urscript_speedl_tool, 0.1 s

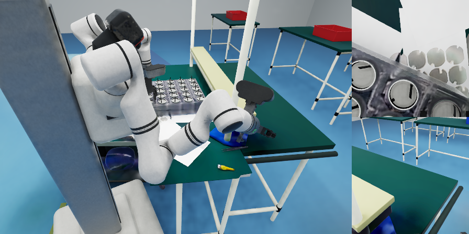R 294 425 525, 59 58 56, 69 0 -72, 62. L -147 530 924, 1 100 1, -85 1 -53, 62. Camera 629, 0 58 82, 100 0 0

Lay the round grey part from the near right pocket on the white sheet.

speedl(in_tool([0.000, 0.000, 0.000, 0.00, 0.00, 0.00]), a=5) # right
rq_move(0) # right
speedl(in_tool([0.001, 0.000, 0.008, 0.00, 0.00, 0.00]), a=5) # left
rq_move(0) # left
